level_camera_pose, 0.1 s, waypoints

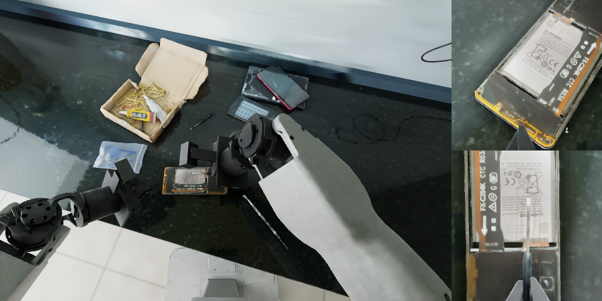R -21 477 137, -41 91 1, 1 -1 100, 4. L -168 488 109, 64 64 43, 58 -2 -82, 0. Camera 524, 0 93 38, 100 0 0
R495619284459591501501499600004 L458622277564564543558498418000

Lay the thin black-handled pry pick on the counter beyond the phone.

R494619284458591500500500600000 L459620278565562544557499418000
